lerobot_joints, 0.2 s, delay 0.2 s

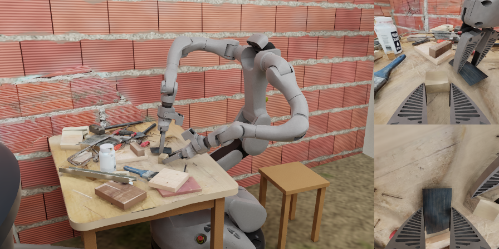R joints 18 -17 -126 -90 3 3 58, 521 -31 31, 14 -5 -99, 28 96 0, 60. L joints 95 49 15 -122 -37 32 -10, 520 87 22, 64 -57 -51, -66 -75 1, 56. Camera 985 1693 816, -31 -89 -34, -94 33 0
{"right_j1.pos": 18.4, "right_j2.pos": -17.1, "right_j3.pos": -126.1, "right_j4.pos": -89.7, "right_j5.pos": 2.6, "right_j6.pos": 2.9, "right_j7.pos": 57.7, "right_grip.pos": 50, "left_j1.pos": 95.3, "left_j2.pos": 48.5, "left_j3.pos": 14.7, "left_j4.pos": -121.8, "left_j5.pos": -36.8, "left_j6.pos": 32.0, "left_j7.pos": -10.4, "left_grip.pos": 47}

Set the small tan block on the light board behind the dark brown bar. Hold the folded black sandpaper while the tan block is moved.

{"right_j1.pos": 20.4, "right_j2.pos": -17.5, "right_j3.pos": -124.9, "right_j4.pos": -87.9, "right_j5.pos": 1.6, "right_j6.pos": 12.2, "right_j7.pos": 57.7, "right_grip.pos": 45, "left_j1.pos": 86.3, "left_j2.pos": 53.2, "left_j3.pos": 18.7, "left_j4.pos": -110.7, "left_j5.pos": -34.2, "left_j6.pos": 24.3, "left_j7.pos": -28.4, "left_grip.pos": 37}
